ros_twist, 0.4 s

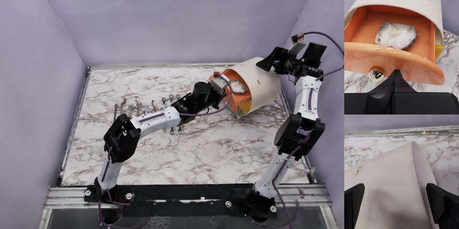R 564 -361 262, 79 50 -35, 33 -84 -44, 90. L 414 -174 224, 66 -73 -16, -74 -67 0, 0. Camera -150 -16 954, 52 7 -85, 9 -100 -3

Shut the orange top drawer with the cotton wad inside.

right_twist: {linear: {x: -0.003, y: 0.006, z: 0.002}, angular: {x: 0.00, y: 0.00, z: 0.00}}
right_gripper: {position: 0.091}
left_twist: {linear: {x: 0.072, y: -0.111, z: -0.001}, angular: {x: 0.00, y: 0.00, z: -0.03}}
left_gripper: {position: 0.000}
